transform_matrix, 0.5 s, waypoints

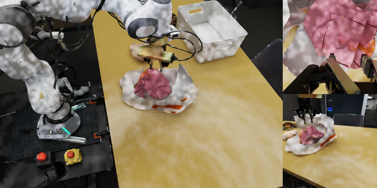R 498 62 176, 2 0 -100, -86 51 -2, 48. Camera 296 -565 879, 12 57 -82, 98 -20 0
matrix: -0.513 -0.858 0.021 0.498 -0.858 0.513 0.003 0.062 -0.013 -0.017 -1.000 0.176; gripper: 0.048

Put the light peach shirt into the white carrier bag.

matrix: -0.603 -0.798 0.005 0.501 -0.798 0.603 0.000 0.202 -0.003 -0.004 -1.000 0.227
